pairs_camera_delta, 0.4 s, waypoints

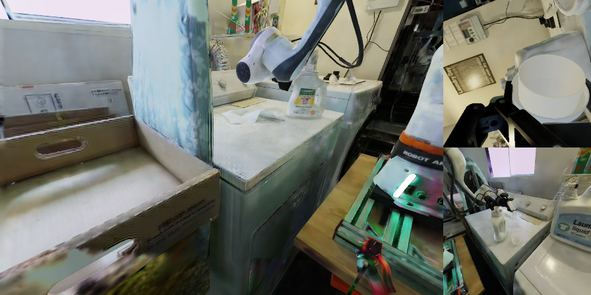R 316 -378 800, 71 -37 59, -18 72 67, 73. Camera 247, -1 -89 -46

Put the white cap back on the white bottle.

position x=+1 y=-9 z=-42 rotation rx=+24.1 ry=-14.6 rz=+11.0 grip=-40
